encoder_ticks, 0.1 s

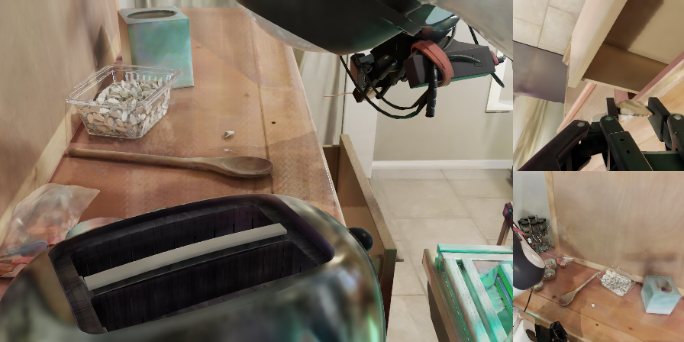R joints 37 63 -98 -158 110 126 -75, 169 -444 354, 27 -49 -83, 88 47 2, 33. Camera 323 518 702, 2 -89 -45, -100 -3 0
2475,2769,937,249,3296,3486,1191,33

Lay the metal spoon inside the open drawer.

2356,2755,976,354,3079,3431,1276,0
